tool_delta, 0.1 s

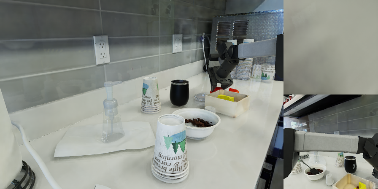R 379 277 888, -8 72 70, 99 0 10, 47. Camera 315, -1 31 95, 100 3 0

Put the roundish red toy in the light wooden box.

R500500500500500500486
